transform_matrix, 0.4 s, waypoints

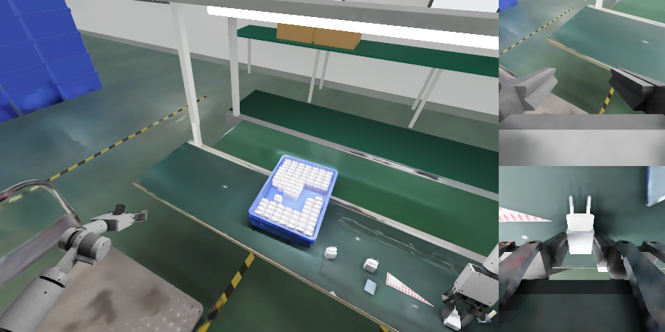R 356 -691 28, -32 18 -93, -50 -87 0, 36. L 688 473 161, 74 -1 -67, -1 -100 0, 74. Base. Camera 105 -1 956, 74 1 -68, 1 -100 0
right matrix: 0.804 -0.500 -0.322 0.356 -0.465 -0.866 0.183 -0.691 -0.371 0.002 -0.929 0.028; gripper: 0.036
left matrix: 0.672 -0.010 0.740 0.688 -0.009 -1.000 -0.005 0.473 0.740 -0.003 -0.672 0.161; gripper: 0.074
base: 0.000 0.000 0.000

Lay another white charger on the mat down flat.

right matrix: 0.805 -0.499 -0.320 0.358 -0.464 -0.867 0.183 -0.691 -0.368 0.001 -0.930 0.027; gripper: 0.026
left matrix: 0.671 -0.010 0.741 0.688 -0.008 -1.000 -0.006 0.473 0.741 -0.002 -0.671 0.161
